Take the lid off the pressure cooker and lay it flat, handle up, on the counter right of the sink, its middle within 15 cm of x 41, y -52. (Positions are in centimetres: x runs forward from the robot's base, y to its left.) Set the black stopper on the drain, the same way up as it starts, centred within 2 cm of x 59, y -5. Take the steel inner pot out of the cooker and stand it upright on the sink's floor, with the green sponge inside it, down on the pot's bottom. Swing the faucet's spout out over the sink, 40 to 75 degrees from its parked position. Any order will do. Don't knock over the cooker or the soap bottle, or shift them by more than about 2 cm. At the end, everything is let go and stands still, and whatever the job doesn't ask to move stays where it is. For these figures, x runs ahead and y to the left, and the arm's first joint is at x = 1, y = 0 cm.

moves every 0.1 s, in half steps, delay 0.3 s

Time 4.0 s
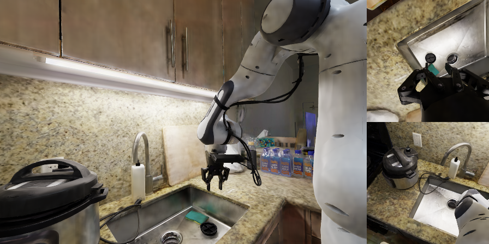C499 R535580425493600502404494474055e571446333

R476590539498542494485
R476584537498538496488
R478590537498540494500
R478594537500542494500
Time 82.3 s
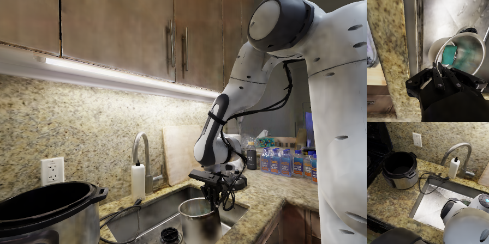C499 R532595412500600500428500570009e565448335

R528534468
R524530471
R525530473
R523528473
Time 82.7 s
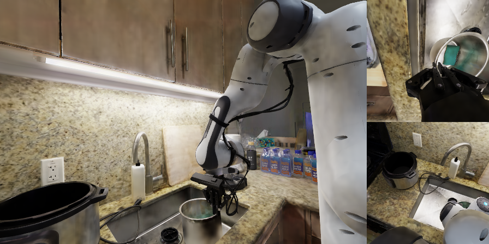C499 R534598410500600500428500569009e565448336

R523528473
R523528473
R519526475
R517522477
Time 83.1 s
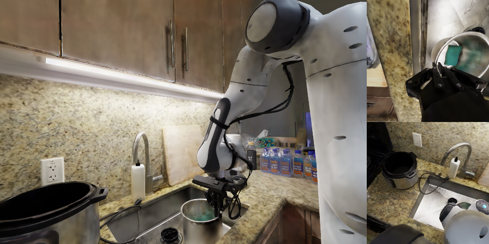C499 R535600409501600500428500569009e565448336

R515520477498504502519
R515518479498504502519
R513516479498504502519
R513514481500506502509
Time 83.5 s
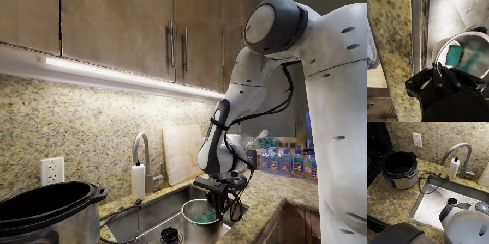C499 R536601408501600500428500569009e564448337

R511512485
R505508490
R502504494
hold
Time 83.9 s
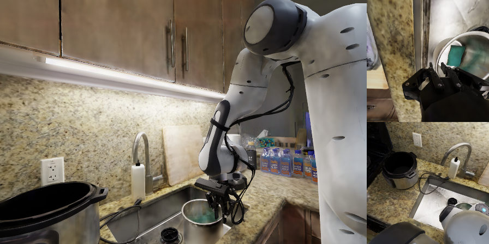C499 R538602407500600500428500570029e564448337

hold
hold
hold
hold
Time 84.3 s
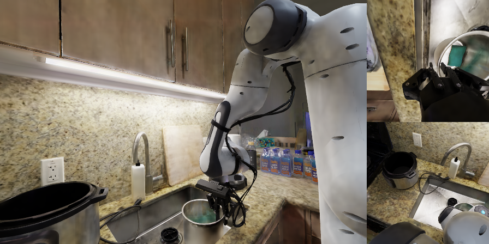C499 R538603406500600500429500571028e564448337

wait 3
R500478498
R500458498
R496434500502494498500
R494414500504492496500
R482396503510482491500
R476386505515474487500
R458384504521468485500
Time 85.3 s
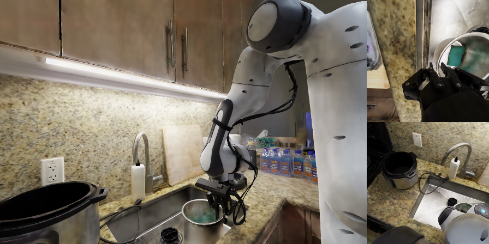C499 R538600406500600501427500569028e567447335

R444388501525466485500
R426394494529466486516
R413398491532466490516
R401402487532464492513
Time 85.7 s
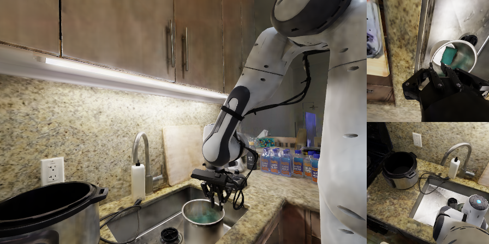C499 R532587407504600508417499556028e575445326

R393404484534464492500
R387404482534464492514
R381404483534464494514
R379402483536466494512
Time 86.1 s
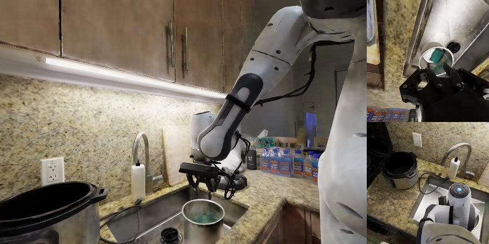C499 R518575405504597523407495537044e580444318

R377402485536466494500
R377402485536466494514
R375402487536466494514
R375402487536466496514
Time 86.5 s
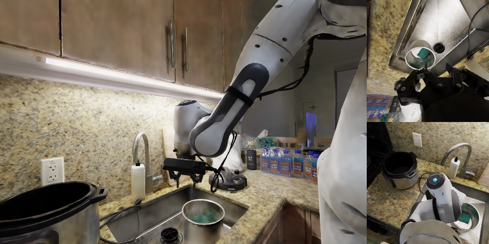C499 R500563401498592538401492515058e581444313

R373404489536466496505
R373408489536466496513
R373412491536466496513
R382422501534468496510
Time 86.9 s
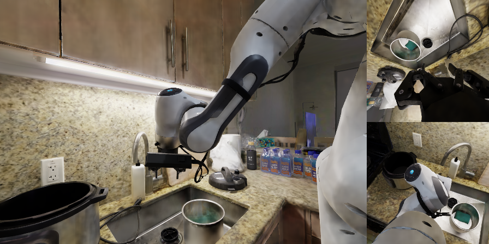C499 R481551397490585551401493493072e579444311

R388432508532470498500
R419452515524480499500
R428460530514490501500
R430464544508496504500
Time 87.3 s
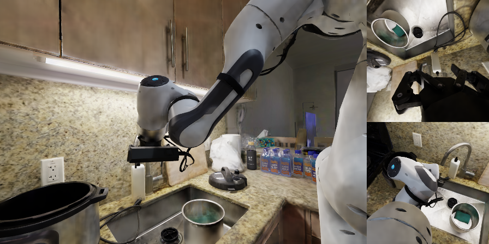C499 R465540394480576561404497472085e577444311

R435468562506498504500
R442474577506500502500
R453484583
R459490582
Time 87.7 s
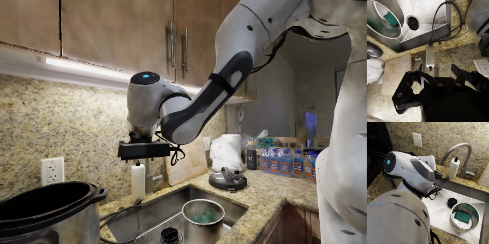C499 R456535396476573564406499466085e572444313

R465490560
R467490552506498500500
R469488546506496502500
R471488546506496502500
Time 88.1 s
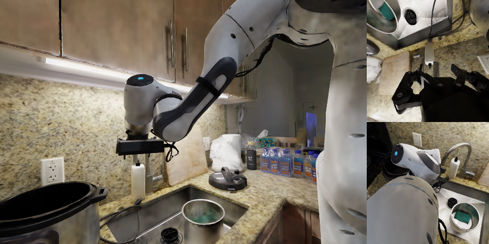C499 R451534405477573565406499467085e567445319

R476488539506496502500
R478488537506496502500
R478488535506496502500
R478486535506498502500
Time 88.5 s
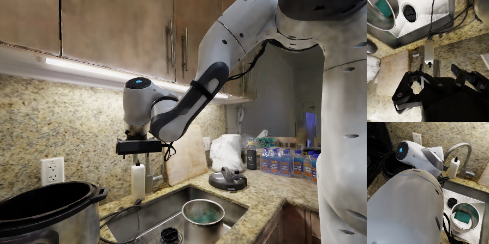C499 R449535410477573565406500467085e564446322

R478488535506498502500
R478488535506498502500
R480488533506496502500
R481488527506496502500
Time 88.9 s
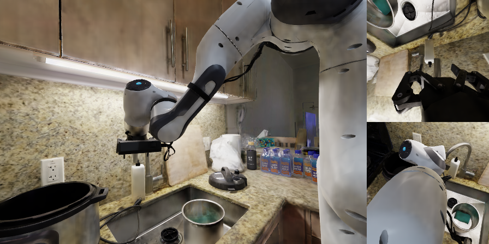C499 R448535412477573565406500467085e562446324

R483486523506496502500
R485486519506498502500
R485484517506498502500
R487484517506498502500
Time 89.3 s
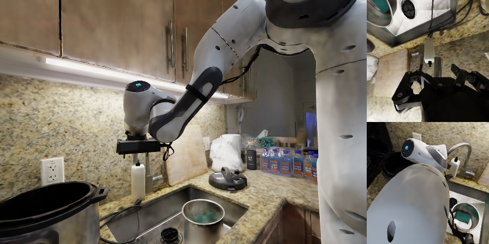C499 R447535415477573565406500467085e561446325

R487486515506498502500
R489488513
R490494509
R494498502
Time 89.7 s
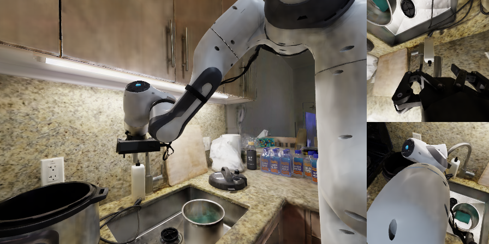C499 R447534416476572565406500466085e560447325

R496500498
R498500496
R500500496
R500500496
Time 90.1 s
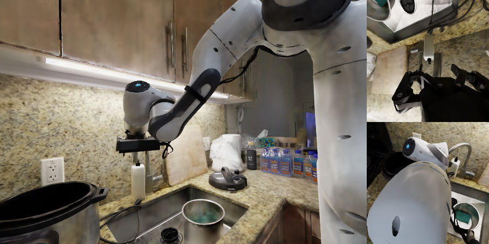C499 R446533417476571566406501465085e560447326

hold
hold
hold
hold
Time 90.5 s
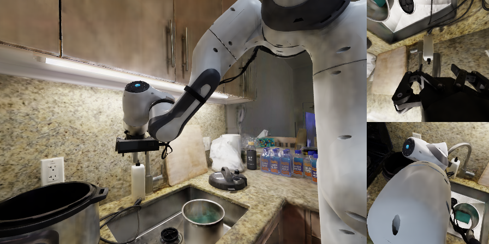C499 R445533417475571566406500465085e559447326

R514500499500498498481
R526500499500498498481
R536500498500496498461
R546500495500494498471
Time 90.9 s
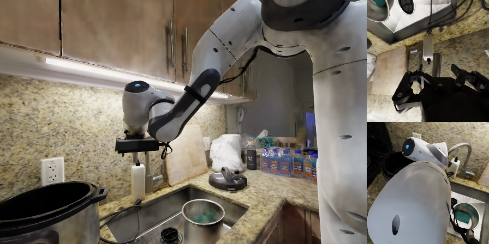C499 R445533417475571566406500466085e559447326

R558496495500492498480
R568492494500490498490
R580492500502488498500
R590492503502488496500
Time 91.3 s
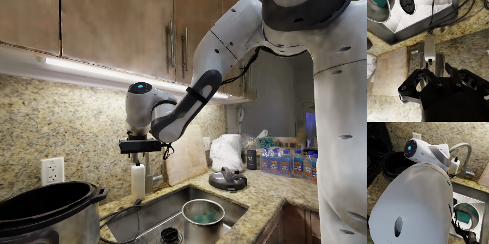C499 R447534418475571566406499465048e561447326

R597492511502488496500
R599492513502488496500
R597494517502488496500
R595494521502488496500
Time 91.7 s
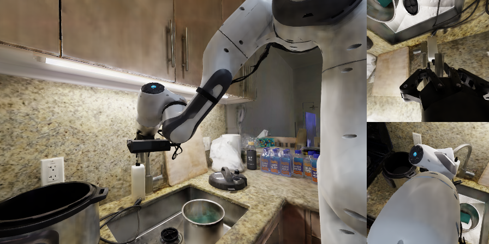C499 R455534419472571565408498462042e565445324

R592494525502488496500
R588494529502486498500
R582494531500488498500
R576494532500488498500
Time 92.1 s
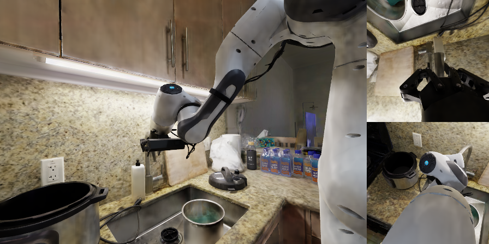C499 R466534423470571563409499458042e571445321

R557494521500492498500
R547494517500492498500
R539494514500492498500
R537494514500492500500
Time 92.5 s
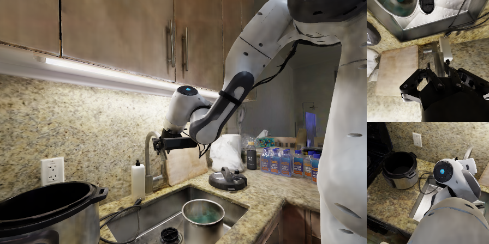C499 R476534429467571562412499453042e574444321

R531494508
R524494505
R520496503
R520496503
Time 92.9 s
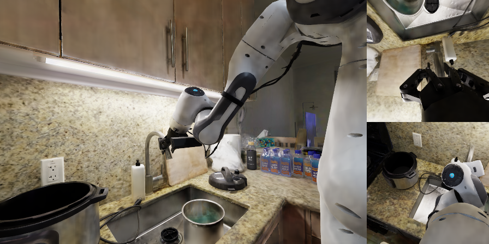C499 R481534433465571561413500451042e576444321

R520496505500494498500
R520496507500494498500
R518496507
R514496501
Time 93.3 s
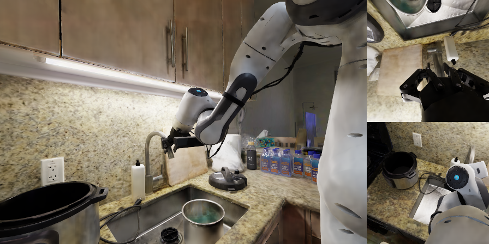C499 R483534434465571561413500451042e576444322

R510498497
R508498494
R506498494
R506498494
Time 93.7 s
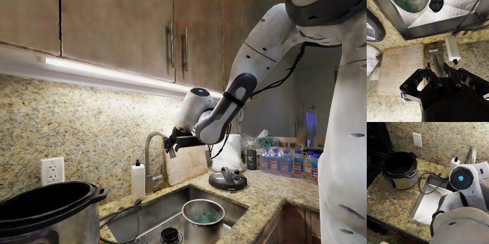C499 R485534436465571561414500450042e577444322

R506498494
R506498494
R506498494
R506496496
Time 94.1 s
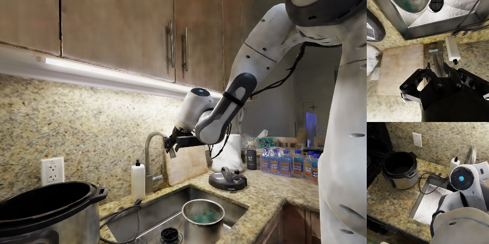C499 R485534436464571561414500449042e577444322

R504496496
R502496498
hold
hold
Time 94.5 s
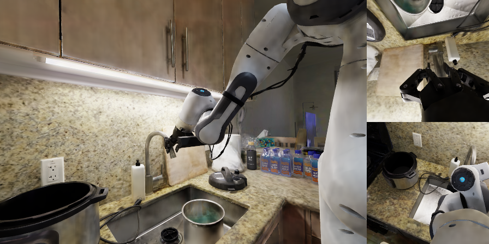C499 R485534436464571560414500448042e577444322

hold
hold
R500498496500500500519
R500496492500500500519
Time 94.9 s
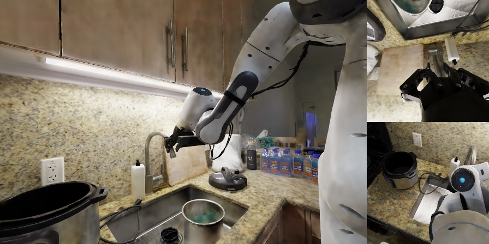C499 R486533435464571560414500448042e578444321

R501494486500500500539
R501492482500500500530
R505488476498500498521
R508484471496500498512
